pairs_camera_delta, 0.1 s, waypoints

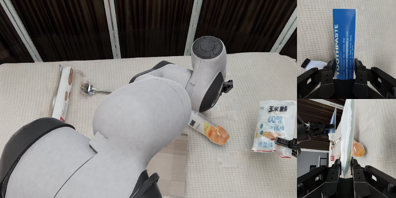R 417 139 765, -80 -25 55, 38 50 78, 16. L 224 -20 863, 27 31 91, 96 -7 -26, 36. Camera 878, 0 -51 -86

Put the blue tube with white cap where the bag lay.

R: position x=+0 y=+0 z=+0 grip=-1 | L: position x=+49 y=-13 z=+39 rotation rx=-0.1 ry=-4.0 rz=-7.9 grip=-20
